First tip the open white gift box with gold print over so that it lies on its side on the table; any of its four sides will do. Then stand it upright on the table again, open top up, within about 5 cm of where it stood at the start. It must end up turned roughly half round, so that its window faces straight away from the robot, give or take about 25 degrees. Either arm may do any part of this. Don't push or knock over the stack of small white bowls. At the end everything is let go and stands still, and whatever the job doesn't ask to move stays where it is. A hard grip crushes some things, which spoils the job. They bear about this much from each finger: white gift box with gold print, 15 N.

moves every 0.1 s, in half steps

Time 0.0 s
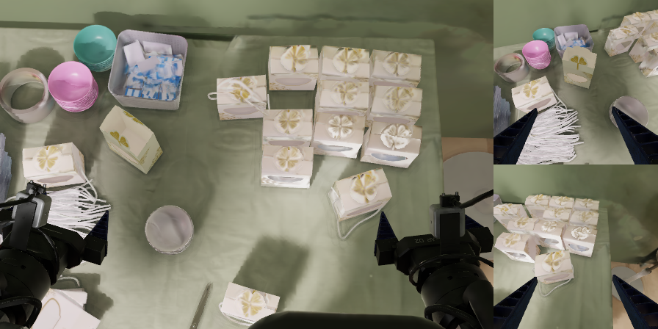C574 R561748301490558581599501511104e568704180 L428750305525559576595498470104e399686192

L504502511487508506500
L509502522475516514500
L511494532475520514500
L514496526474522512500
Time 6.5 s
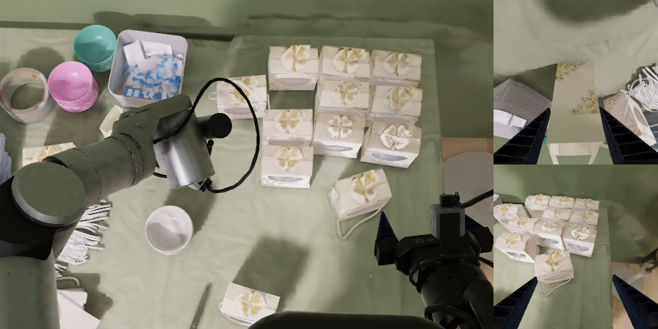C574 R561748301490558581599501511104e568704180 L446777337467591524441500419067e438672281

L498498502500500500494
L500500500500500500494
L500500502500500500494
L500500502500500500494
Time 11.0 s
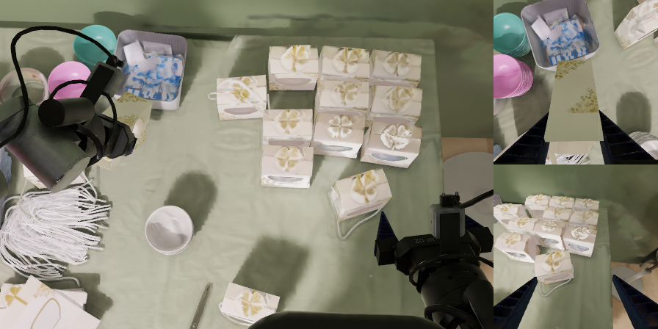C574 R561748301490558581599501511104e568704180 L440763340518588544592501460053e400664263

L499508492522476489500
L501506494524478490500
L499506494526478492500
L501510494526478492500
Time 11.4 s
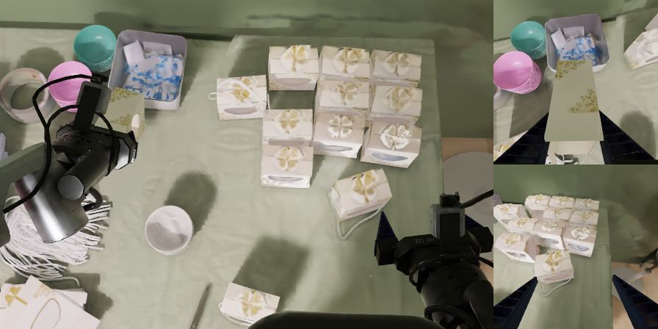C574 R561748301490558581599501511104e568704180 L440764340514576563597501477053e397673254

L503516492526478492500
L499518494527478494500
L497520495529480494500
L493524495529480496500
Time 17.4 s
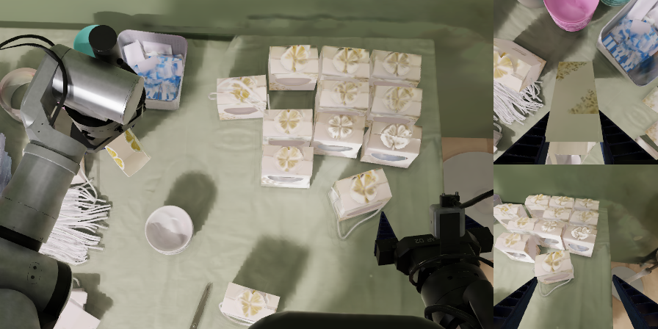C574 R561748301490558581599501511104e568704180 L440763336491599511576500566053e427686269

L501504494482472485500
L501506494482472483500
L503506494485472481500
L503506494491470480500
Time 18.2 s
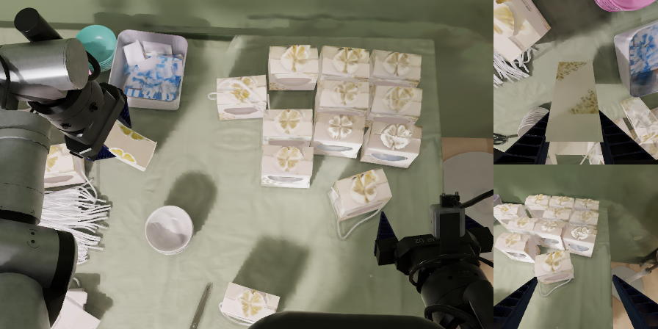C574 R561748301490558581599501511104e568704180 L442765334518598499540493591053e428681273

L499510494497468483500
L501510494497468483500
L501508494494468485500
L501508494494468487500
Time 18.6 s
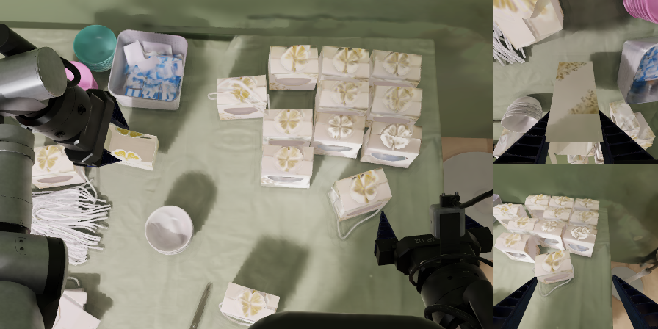C574 R561748301490558581599501511104e568704180 L442766333529596502517493598053e426684270

L501510494494468487500
L501514494494468485500
L501514496494468485500
L501524492496472489500
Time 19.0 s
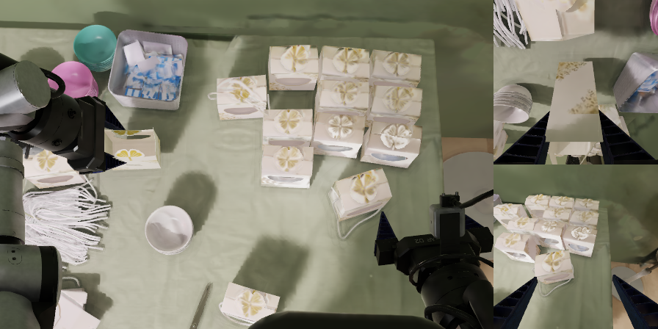C574 R561748301490558581599501511104e568704180 L442769332537593505494497600053e424686267

L504528490497478493500
L505524493497484493500
L502518498501490496500
L500516498
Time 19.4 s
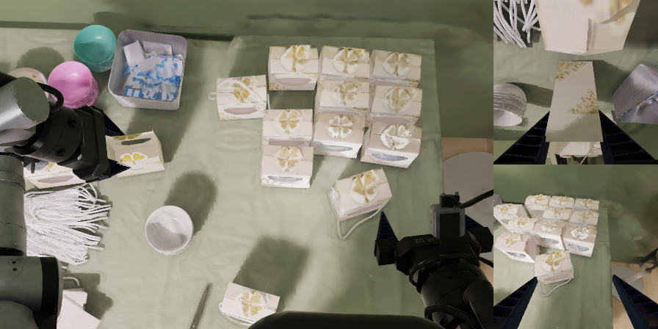C574 R561748301490558581599501511104e568704180 L443773331539592508484498599053e423689265

L501514496
L502512498500496500500
L502510498
L500510498
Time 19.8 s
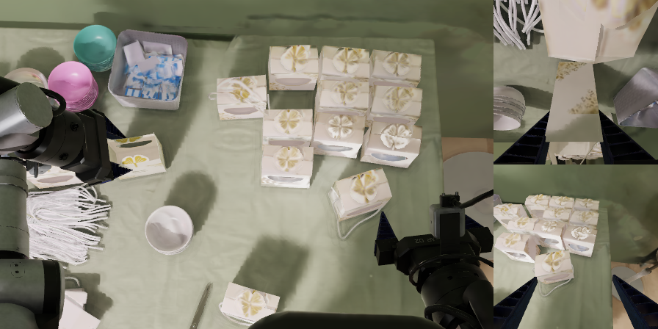C574 R561748301490558581599501511104e568704180 L443775331539592509483498598053e424690264

L500512500502498498500
L502510500
L501506496
hold
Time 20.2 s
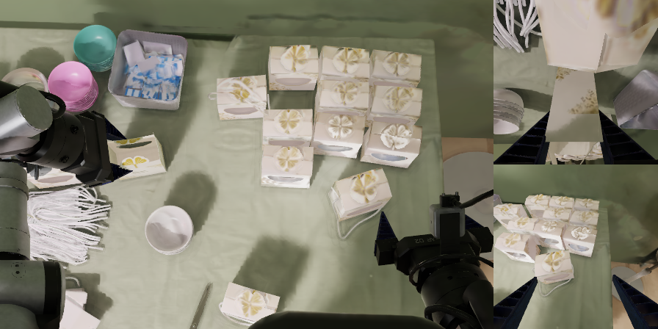C574 R561748301490558581599501511104e568704180 L443777331539591510482497598053e424691264

hold
hold
hold
L502502498500498500518
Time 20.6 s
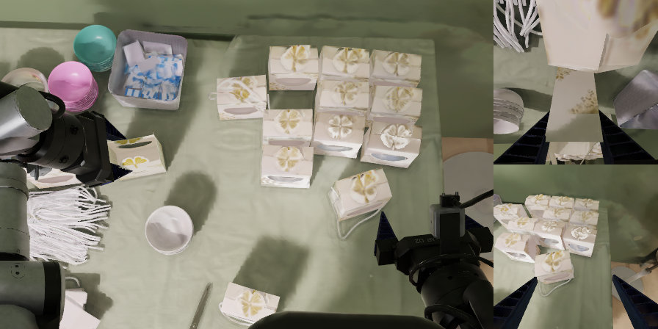C574 R561748301490558581599501511104e568704180 L443777331540591510481497598057e424691264

L502502500500498500518
L500500500500500500510
hold
hold
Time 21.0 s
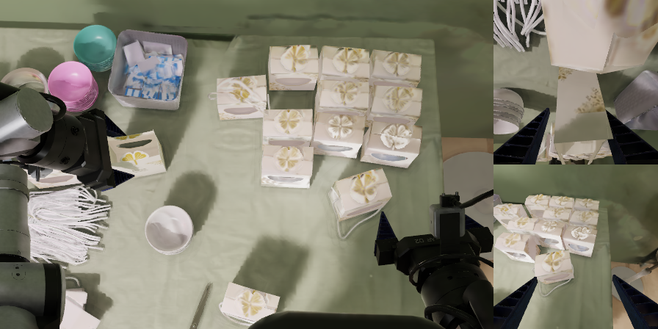C574 R561748301490558581599501511104e568704180 L443777331540591510481497598070e424691263

hold
L500466500496502501508
L500432500491504503508
L499408506497504506514
L501400504501502508510
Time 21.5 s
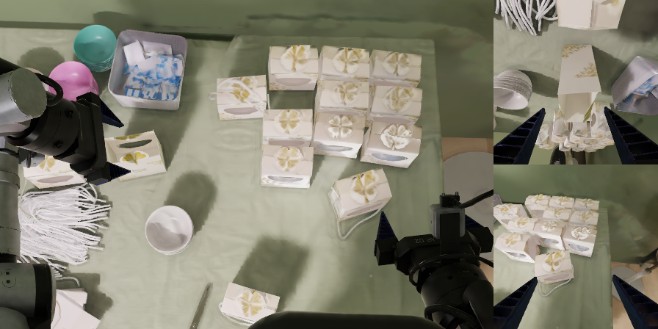C574 R561748301490558581599501511104e568704180 L443762331538592506482501598085e421690263

L517406505500502514513
L535408510499502520509
L529444509500504512500
L511484506
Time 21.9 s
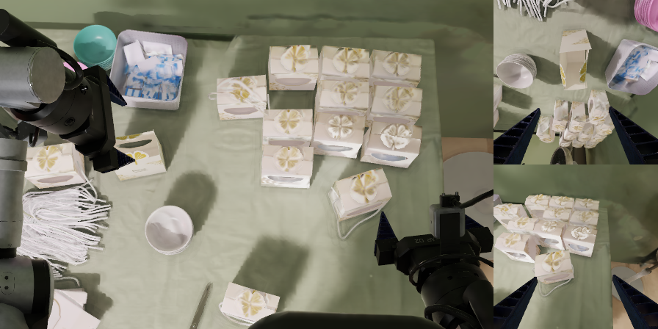C574 R561748301490558581599501511104e568704180 L448748332529596505483500599095e421688264

L499504496e490498496
Le490498496
hold
hold
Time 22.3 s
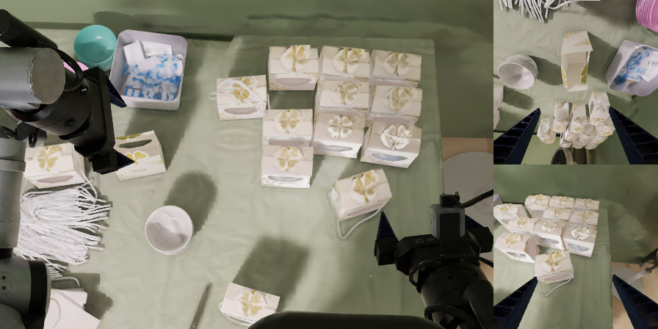C574 R561748301490558581599501511104e568704180 L447748332529596505483500599095e420688264

hold
hold
hold
hold
hold
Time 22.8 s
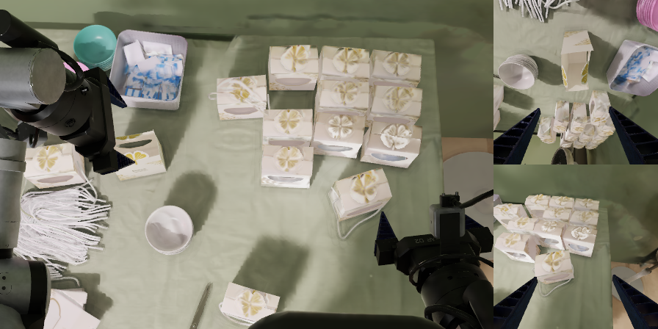C574 R561748301490558581599501511104e568704180 L448748332529596505483500599095e420688264

hold
hold
hold
hold
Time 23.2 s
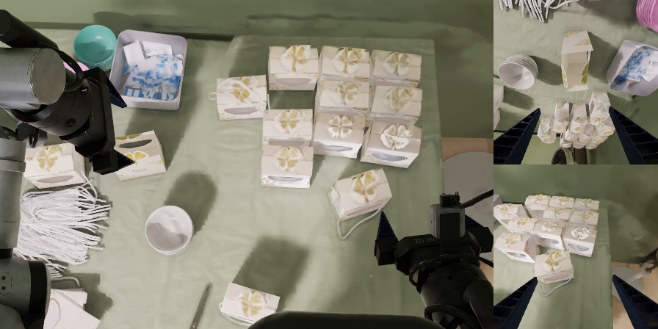C574 R561748301490558581599501511104e568704180 L448748332529596505483500599095e420688264

hold
hold
hold
hold
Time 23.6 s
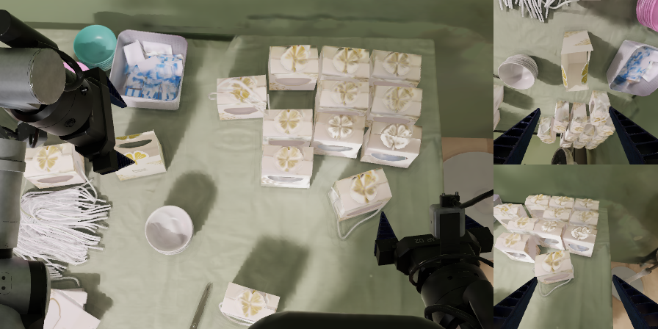C574 R561748301490558581599501511104e568704180 L448748332529596505483500599095e420688264

hold
hold
hold
hold
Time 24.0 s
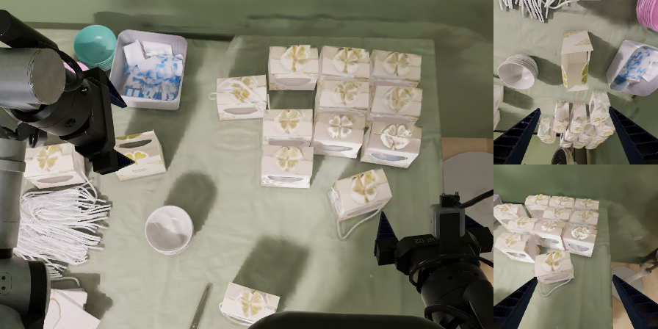C574 R561748301490558581599501511104e568704180 L448748332529596505483500599095e420688264

done
